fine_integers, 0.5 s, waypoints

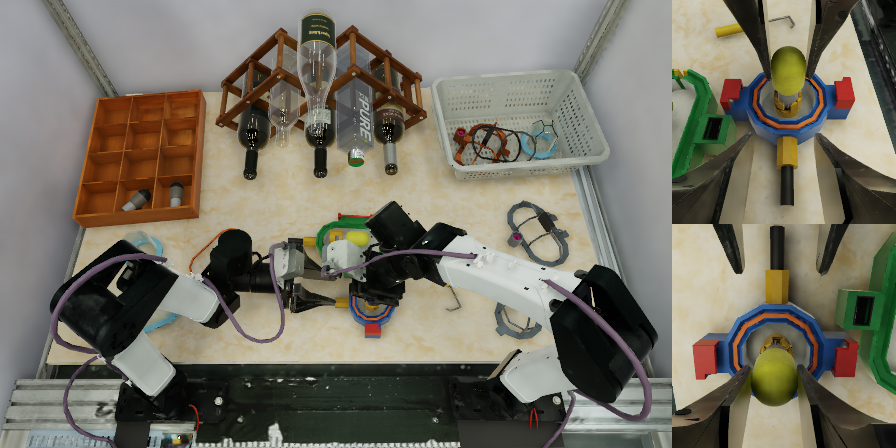R 187 -66 74, 2 56 -83, 100 -1 1, 32. L 193 10 81, -1 -99 -13, -100 1 1, 44. Camera -153 -37 957, 48 4 -87, 0 -100 -4
18680,-6589,7446,-18984,-18812,-5937,3183,19278,1011,8083,13005,-13028,11288,4448

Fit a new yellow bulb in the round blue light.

18425,-7004,5731,-19112,-18868,-5602,0,19300,1015,8103,13009,-13027,11294,4484
